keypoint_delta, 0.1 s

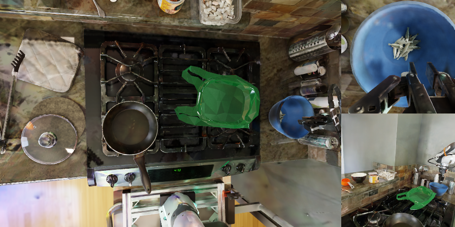R 705 623 -40, -2 100 3, -90 0 -44, 22. Camera 770, 21 98 -1, 98 -21 0

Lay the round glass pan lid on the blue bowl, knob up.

R451463499509499496500499493
